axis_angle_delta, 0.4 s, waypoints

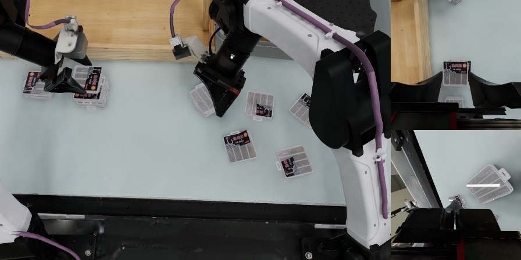R 293 -42 77, -44 44 -79, 78 -25 -57, 0. L 371 259 82, -1 -73 -69, -100 6 -4, 66. Camera 0 -1 708, 36 1 -93, 1 -100 -1

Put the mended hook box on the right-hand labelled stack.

left position: -0.7 -0.2 0.0; rotation: -0.16 0.99 0.00 1.8; gripper: 5.3
